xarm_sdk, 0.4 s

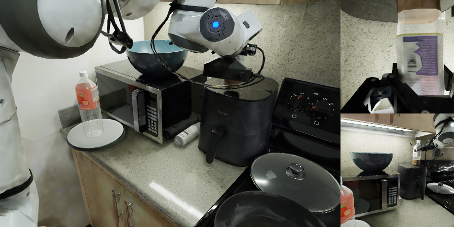R 762 -19 435, 91 21 -36, -23 97 1, 59. Camera -13 -332 618, 70 54 -46, 61 -79 0
arm.set_servo_cartesian([762.1, -18.6, 435.4, 178.9, 69.2, -167.9])
arm.set_gripper_position(566)

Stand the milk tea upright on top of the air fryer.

arm.set_servo_cartesian([774.1, -22.0, 420.0, 182.2, 69.8, -164.8])
arm.set_gripper_position(194)
